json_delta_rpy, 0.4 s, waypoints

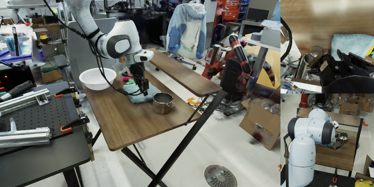R 660 -25 57, 20 -15 -97, 2 99 -15, 34. Camera 324 -695 520, 36 77 -53, 90 -43 0

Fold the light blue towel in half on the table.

{"arm": {"position": {"x": 8.5, "y": -3.3, "z": -24.2}, "rotation": {"roll": 0.2, "pitch": -0.1, "yaw": -0.4}}}
